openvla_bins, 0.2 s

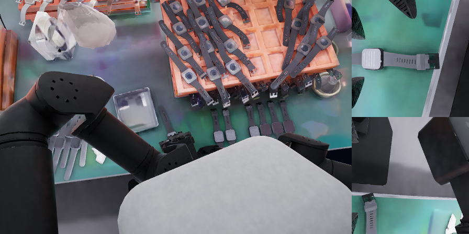R 73 189 801, -68 35 65, -26 -94 23, 92. L -5 78 839, -11 -5 99, -94 34 -9, 52. Camera 886, 0 -25 -97

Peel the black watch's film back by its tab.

111 130 127 127 111 144 255 128 128 128 128 128 128 143
